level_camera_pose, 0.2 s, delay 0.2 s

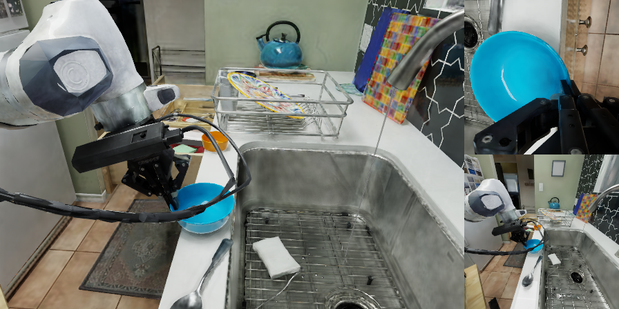R -100 356 458, 33 94 -1, -94 33 5, 4. Camera 394, 1 48 88, 100 -2 0
R475589365533594499406533505004

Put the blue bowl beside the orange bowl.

R476583377533595498406533506000
